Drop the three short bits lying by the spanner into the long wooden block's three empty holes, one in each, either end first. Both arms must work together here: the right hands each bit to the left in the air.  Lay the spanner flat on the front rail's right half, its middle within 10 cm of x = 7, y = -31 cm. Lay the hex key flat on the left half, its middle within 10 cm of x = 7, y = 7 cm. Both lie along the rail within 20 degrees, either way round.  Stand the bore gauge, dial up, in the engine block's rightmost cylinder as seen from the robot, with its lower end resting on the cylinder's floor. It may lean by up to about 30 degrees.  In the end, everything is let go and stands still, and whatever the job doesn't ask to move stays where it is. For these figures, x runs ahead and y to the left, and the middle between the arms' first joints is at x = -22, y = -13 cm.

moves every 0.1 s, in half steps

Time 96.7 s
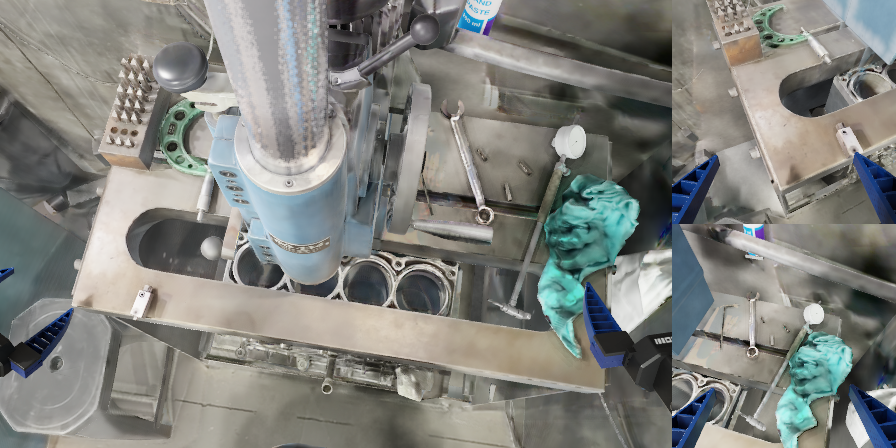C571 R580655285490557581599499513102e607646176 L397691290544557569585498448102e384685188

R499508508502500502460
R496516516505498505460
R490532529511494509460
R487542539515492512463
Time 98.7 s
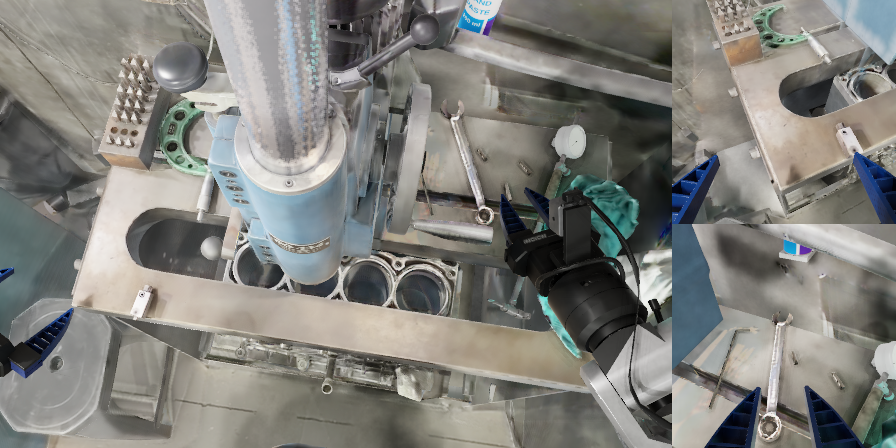C571 R561694327474544586596500528033e609667207 L397691290544557569585498448102e384685188

R479518536492502497500
R481520536490504499500
R482534546484506496500
R478534550484506496500
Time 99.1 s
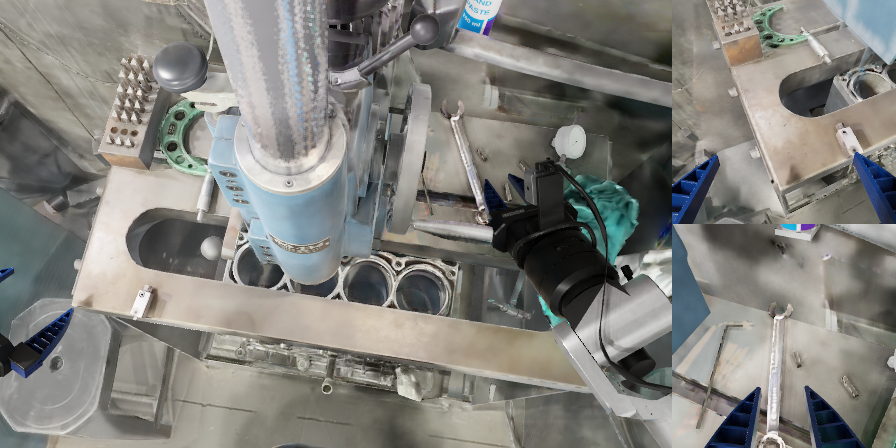C571 R558699334478551583597500525033e605671219 L397691290544557569585498448102e384685188

R482520534490504499500
R487516527490502499500
R491518525490504497500
R489514525492504497500
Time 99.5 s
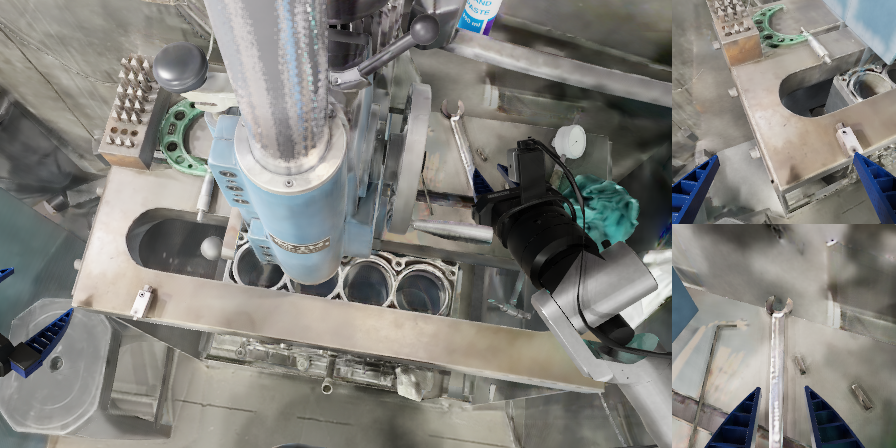C571 R555704340482559579598500522033e601673230 L397691290544557569585498448102e384685188

R490512519494502499500
R494510515494502499500
R495508511
R493506509
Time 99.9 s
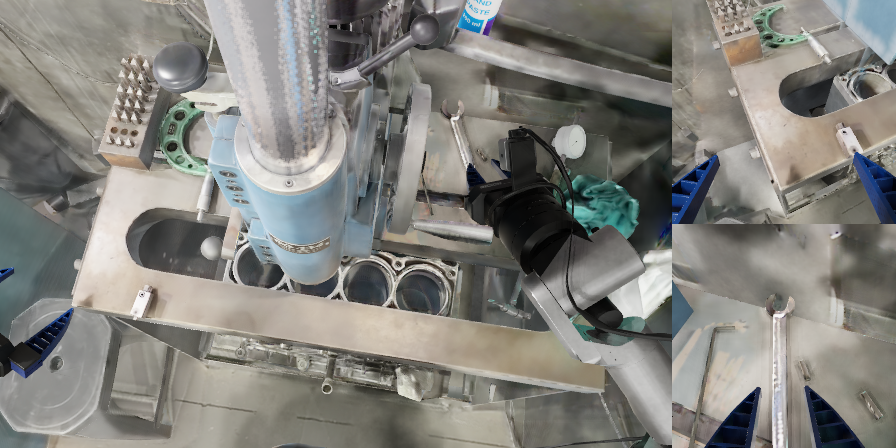C571 R554706343483562577598500521033e598673234 L397691290544557569585498448102e384685188

R497506508496502500500
R497506508
R495504509
R495508509496500500500
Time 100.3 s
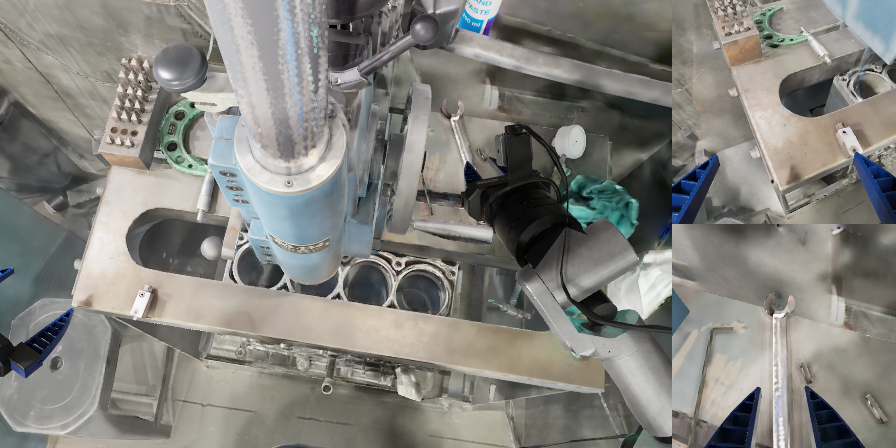C571 R553708345484563576598500520033e597674236 L397691290544557569585498448102e384685188

R497504508
R498500504
hold
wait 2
R498504502
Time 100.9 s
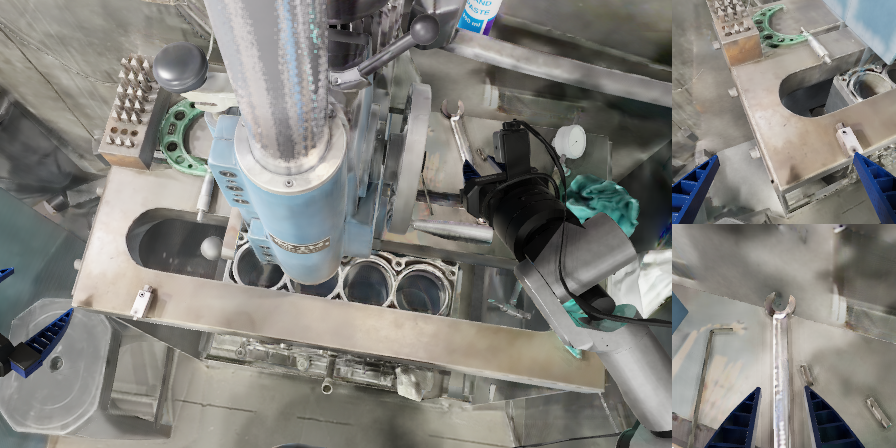C571 R553708345484564575598500520033e596674237 L397691290544557569585498448102e384685188

R498508504
R500510504
R500506504
R500508504
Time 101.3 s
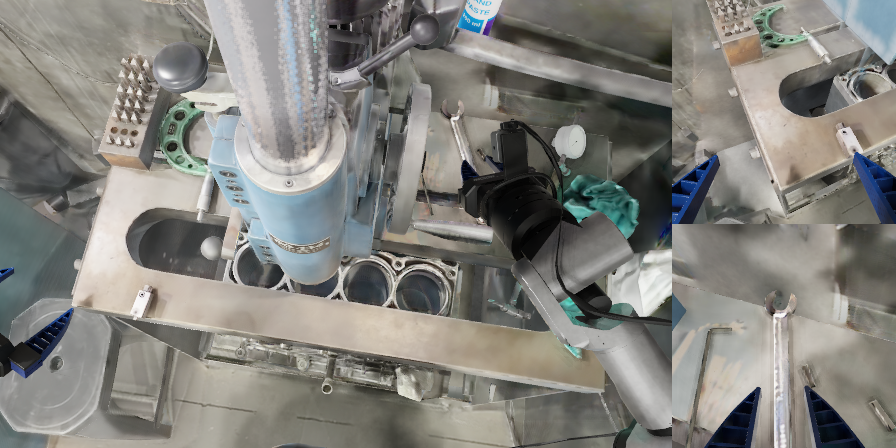C571 R553709346484564575598500520033e595674238 L397691290544557569585498448102e384685188

R498510504
R498512504
R500510502
R500510502
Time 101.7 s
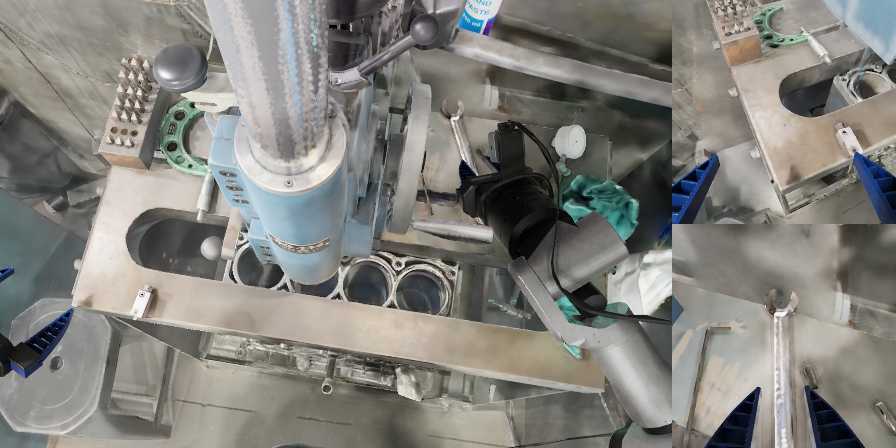C571 R552711347484564575598500520033e595675238 L397691290544557569585498448102e384685188

R500510504
R500512504
R500510502
R500508500
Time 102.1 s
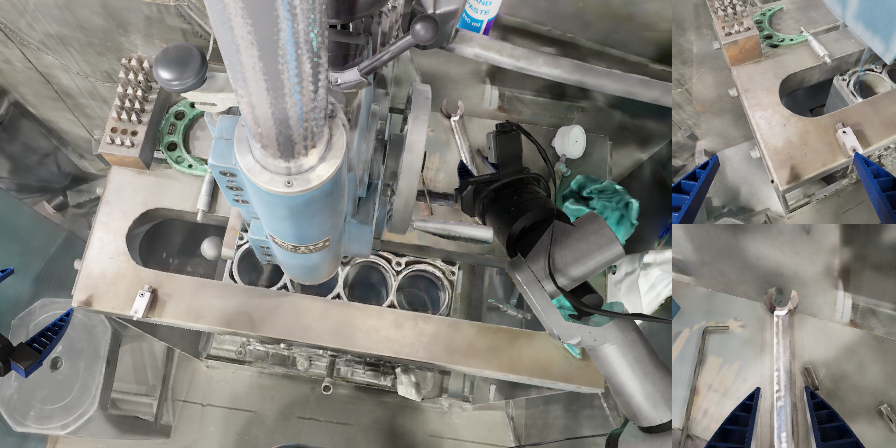C571 R552712347484564575598500520033e594676238 L397691290544557569585498448102e384685188

R500508500
R500510500
R500510500
R500510500
